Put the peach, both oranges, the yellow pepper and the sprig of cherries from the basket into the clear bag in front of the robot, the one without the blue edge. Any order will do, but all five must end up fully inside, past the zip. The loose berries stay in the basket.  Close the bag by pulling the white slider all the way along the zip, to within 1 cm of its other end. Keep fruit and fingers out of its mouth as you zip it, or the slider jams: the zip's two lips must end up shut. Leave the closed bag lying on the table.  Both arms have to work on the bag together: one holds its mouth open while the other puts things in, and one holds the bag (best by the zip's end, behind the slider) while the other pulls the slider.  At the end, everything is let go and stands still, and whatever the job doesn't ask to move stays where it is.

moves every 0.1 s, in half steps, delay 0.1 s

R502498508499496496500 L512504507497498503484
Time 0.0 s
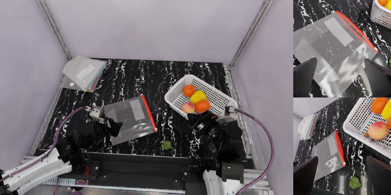C555 R554675354478523595581559505088 L459701362547526584587474459088

R506496517498492492500 L524508515493494506484
R510492535498484484500 L546512528488488511472
R511482547498476476500 L568500541488484509482
R504468544507470476500 L567478546494482501488
R501450547514466472500 L570472553495478497483
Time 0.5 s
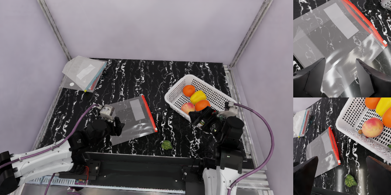C555 R558679359477533592582557500088 L464710364541543581591482463056

R502444549519464469500 L570474553495474497484
R504442550519464467500 L575474554494474499488
R509446555516464465500 L577486553491474504483
R514450556516464465500 L571496549487474507484
R513452552516466465500 L564502544486474512488
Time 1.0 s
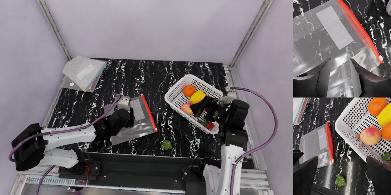C555 R560675369465539585588545516088 L481710375527554580596486477025

R513456552514466466500 L561510541483476516484
R512460549512466466500 L557516540482476519484
R511464545509466467500 L554516536482476521489
R511464545507466468500 L552522535483476523490
R511468545505464468500 L549526531481476525492
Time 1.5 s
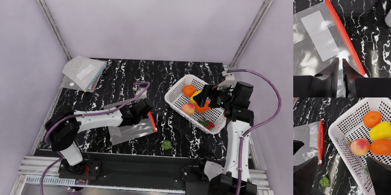C555 R564672381459545579591529531088 L497714384513565575599492490003

R510472541503466470500 L542524529481478525500
R508476543503464470500 L537534526483480525500
R509476545501462469500 L532542523485480524500
R503476536502466473500 L516538515489484521500
R501476539501464471500 L505548511492488518500
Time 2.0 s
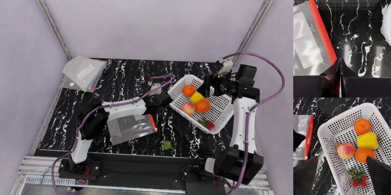C555 R570668393455554571588515545088 L510722392500574567600500500000

R503480536499462469500 L495554505496490515500
R502478534499466471500 L493550504500492510500
R505486528498472476500 L493546506502494508500
R497498503496480484500 L486528503505494505500
R494494491498486490500 L480516501507496502500
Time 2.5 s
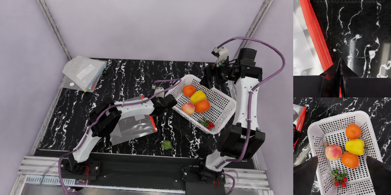C555 R572666401452560564582504558088 L510731392494577564600506502000

R491492488501490494500 L462512495505496503500
R490488492501492496500 L451502491505496503500
R490486494503494497500 L445482493508496500500
R491486496503494497500 L447462492509498496500
R493488498 L448462496510498498500
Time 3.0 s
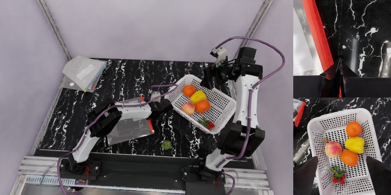C555 R571666400451562561579503561088 L502738388491578562600509503000

R495490497 L456462498510498498500
R498494499 L479460505510500498500
L492460508510500498500
L512450514508502498500
L520444516508502500500
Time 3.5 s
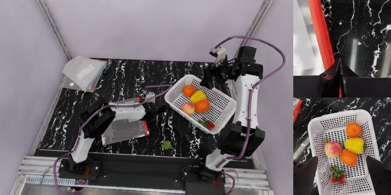C555 R571665400451562561579502562088 L498736387491577563600507505000

L525440519508502500500
L521448518507500502500
L508466508504500507500
L499480502502500510500
L492492500502502516514
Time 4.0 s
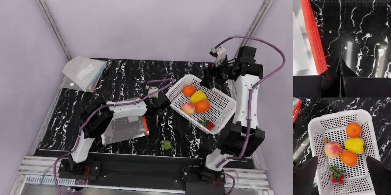C555 R571665400451562561579502562088 L504728390495576565600502505000

L489496498503502522510
L488494501508504533517
L484492502513506544507
L480490501517510555515
L476488502519512563510
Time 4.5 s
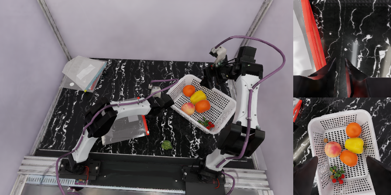C555 R571665400451562561579502562088 L505729391488574567599514503020

L470484503520512567516
L466480506521510569510
L465476507521510571516
L465474507522512573510
L464472505521512571511
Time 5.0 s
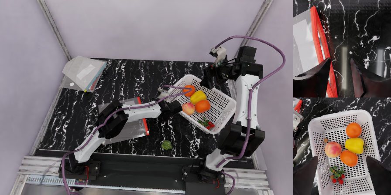C555 R571665400451562561578502562088 L504730392472563573592540500041

L466468504521512571505
L470466503518510559500
L476464504517510552500
L477464499513508538500
L484464500511506528500
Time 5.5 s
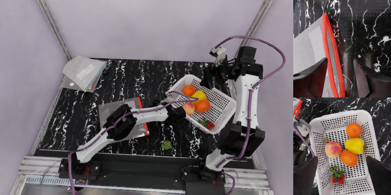C555 R571665400451562561578502562088 L501730393460548578577564499049

L487468499510506522500
L492470500509506519500
L492474500509506519500
L496478499508504515500
L496484501507504511500
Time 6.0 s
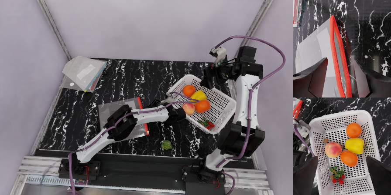C555 R571665399451562561578502562088 L500727393459544580572569500049

L496492501503502505500
L496498501
L496502501
L496504499
L496504499
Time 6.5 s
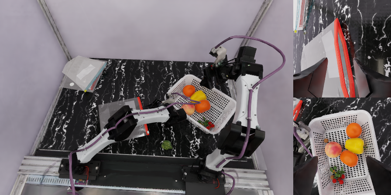C555 R571665399451562561578502562088 L500725393458540581570572500049

L496504499
hold
hold
hold
hold
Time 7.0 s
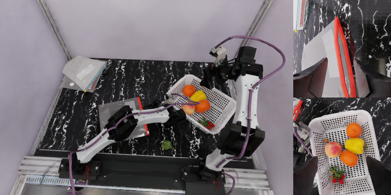C555 R571665400451562561578502562088 L499726393458540581569572500049

L502496501
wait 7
L498500499
L493504498500496498500
L486510493
L477516489500492498500
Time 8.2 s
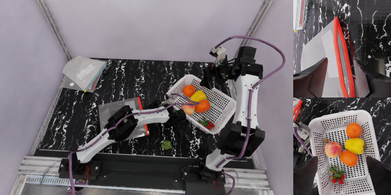C555 R571665400451562561578502562088 L500727393458540581569572500049

L470522485500490498500
L470522485501490496500
L467518483501490496500
L465516484501490496500
L466508486502492493500
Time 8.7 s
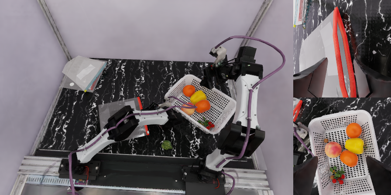C555 R571665400451562561578502562088 L495731390454540579568574502049

L464502488502494491500
L471498492502496491492
L485496496503496489492
L500500500504496491476
L508506498502498493482
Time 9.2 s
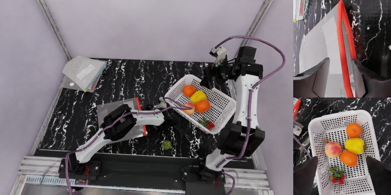C555 R571665400451562561578502562088 L489732388453540579568573503039

R502508500499496496500 L510508500501498496472
R504516499497492495500 L515510501501498496483
R507534496493480487500 L519512502501498496480
R513554493489470480500 L518516500500498498492
R517572492486460475500 L509522496
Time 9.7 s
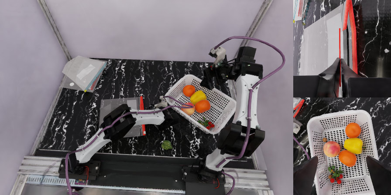C555 R571668399450564558575499567088 L492730390455541579572569506001

R520576491485454471500 L502530491495498505500
R524572488486452468500 L498532490496498507500
R527570483488450466500 L498530490495498505499
R528570481485450464500 L498518492496500499499
R528572479485450464500 L496504493497502495499
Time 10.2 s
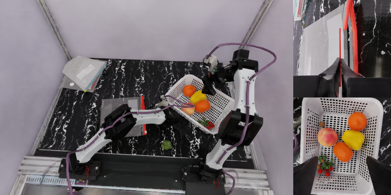C555 R574681399447575539554494584088 L492730390454541579572570506001

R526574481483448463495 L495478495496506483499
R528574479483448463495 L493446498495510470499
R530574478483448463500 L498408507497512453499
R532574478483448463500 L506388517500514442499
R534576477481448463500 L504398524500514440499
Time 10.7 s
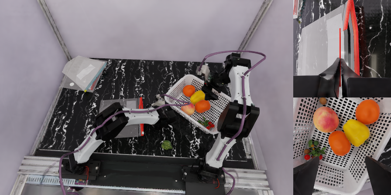C555 R577692398453586522529491595084 L488725388462548579579562500001

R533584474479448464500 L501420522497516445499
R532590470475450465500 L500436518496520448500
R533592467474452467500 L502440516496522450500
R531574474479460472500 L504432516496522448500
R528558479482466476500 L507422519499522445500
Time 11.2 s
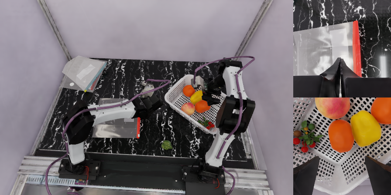C555 R581706396467594504499496600084 L484707391487559580595530494000

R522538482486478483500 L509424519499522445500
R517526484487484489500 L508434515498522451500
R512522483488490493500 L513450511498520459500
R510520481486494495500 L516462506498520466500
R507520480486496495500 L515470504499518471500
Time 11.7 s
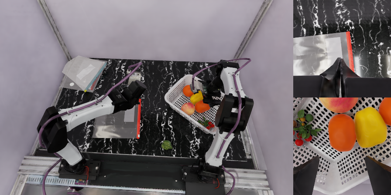C555 R583709397472596501490496599084 L481694394508561579599502488000

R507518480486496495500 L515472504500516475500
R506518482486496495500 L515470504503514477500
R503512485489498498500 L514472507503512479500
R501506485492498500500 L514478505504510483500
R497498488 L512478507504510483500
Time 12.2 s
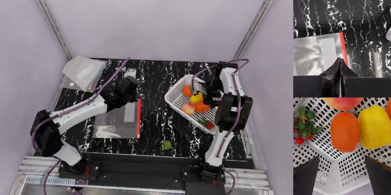C555 R584712396475597497489500599084 L481690394518561577598491484000

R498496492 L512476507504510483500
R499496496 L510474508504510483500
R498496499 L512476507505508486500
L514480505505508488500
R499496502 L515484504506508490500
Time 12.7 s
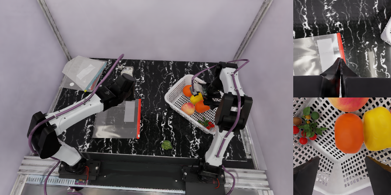C555 R584711394474596495488502599084 L480688394522561576598486483000

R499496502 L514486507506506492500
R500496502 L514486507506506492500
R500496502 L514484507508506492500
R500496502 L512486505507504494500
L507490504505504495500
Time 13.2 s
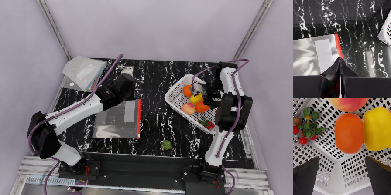C555 R584711394474596495488502599084 L481688394525560576597484481000

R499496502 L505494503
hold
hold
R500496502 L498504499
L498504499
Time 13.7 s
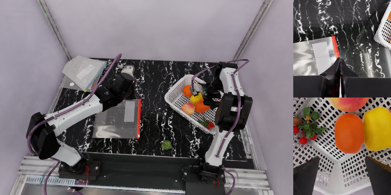C555 R584711394474596495488502599083 L483686395528558577596482478000

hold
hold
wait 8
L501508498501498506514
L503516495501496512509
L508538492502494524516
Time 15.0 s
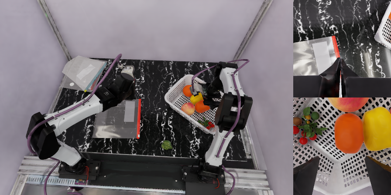C555 R584711394474596495488502599083 L482687395527558577596483479010

L515558486503492536507
L522580482503490547516
L521592483503488555510
L513588487506484558516
L512578489510482557510
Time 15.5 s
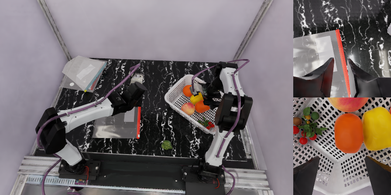C555 R584711394474596495488502599083 L487700390511562577598507480028

L512566491514482556516
L512564489515482554510
L509564487515480554511
L507562488515480552506
L500542492514484540500
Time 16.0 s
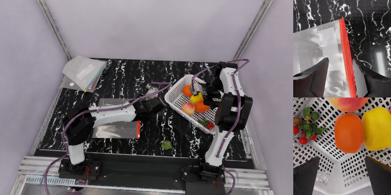C555 R584711394474596495488502599083 L492715387487559580591538486048

L494534491514486540500
L492524492513486538500
L499522494513488538500
L496522493511490530500
L487520491510492533500
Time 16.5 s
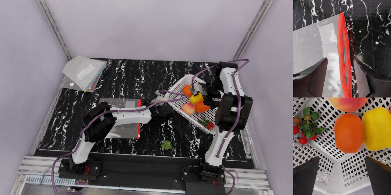C555 R584711394474596495488502599083 L493721387474554580585553492049

L488512493511492530500
L495510495511494528500
L494514493511496530500
L492512492511496528500
L492510494511496528500
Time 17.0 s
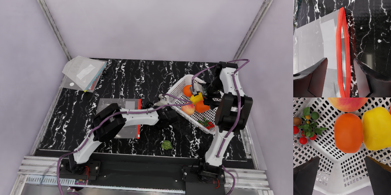C555 R584711394474596495488502599083 L493725386465549580578563496049

L494510493511498528500
L494504493510498524500
L492500494509500520500
L493496496508502517500
L493494498510502514500
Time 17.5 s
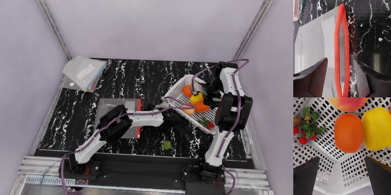C555 R584711394474596495488502599083 L493727385460546579573568498049

L496494499509502512500
L498494499509502512500
L498496499507502511500
L500500498504502507500
hold
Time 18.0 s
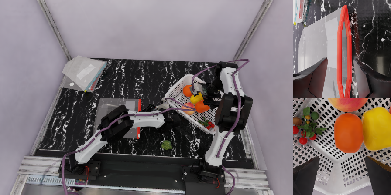C555 R584711394474596495488502599083 L493727385459542581571571500049

hold
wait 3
L496504499
L494508499
L485514499
L477520497
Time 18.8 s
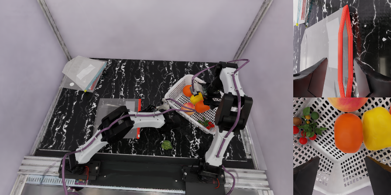C555 R584711394474596495488502599083 L492727385458540582570572500049

L468520497
L469512501
L481496505501502494500
L485484508502502491500
L487480507502500489500
